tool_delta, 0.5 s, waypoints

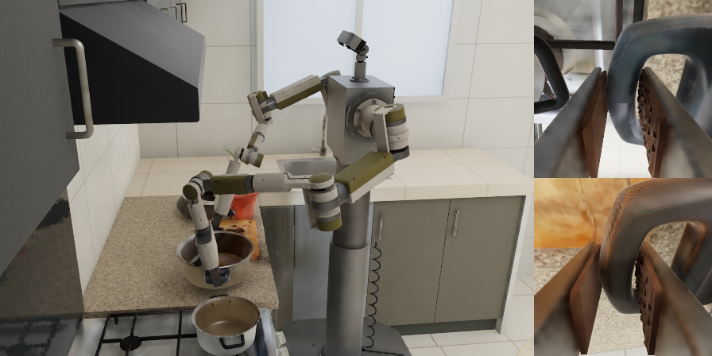R -196 813 1672, -32 93 -18, 15 -13 -98, 18. L -149 811 1325, 21 98 3, -14 -1 99, 17. Camera 912, 0 34 94, 100 0 0

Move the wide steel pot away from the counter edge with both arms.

R488493526501500500482 L527503516500500502483
